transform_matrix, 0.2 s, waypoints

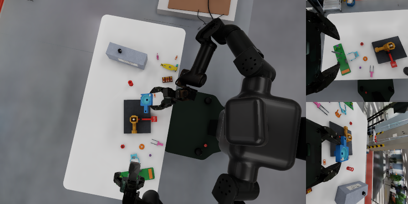R 408 -66 124, 79 20 -58, 20 -98 -5, 72. L 428 362 165, 15 -9 -98, -99 -1 -15, 94. Camera 368 57 1193, 2 -11 -99, -98 -22 1
right matrix: 0.577 0.204 0.791 0.408 0.075 -0.977 0.197 -0.066 0.814 -0.054 -0.579 0.124; gripper: 0.072
left matrix: -0.008 -0.989 0.149 0.428 -0.996 -0.005 -0.088 0.362 0.088 -0.149 -0.985 0.165; gripper: 0.094

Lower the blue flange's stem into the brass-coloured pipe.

right matrix: 0.571 0.201 0.796 0.414 0.069 -0.978 0.198 -0.046 0.818 -0.058 -0.572 0.125; gripper: 0.030
left matrix: -0.008 -0.989 0.149 0.427 -0.996 -0.005 -0.088 0.362 0.088 -0.149 -0.985 0.165
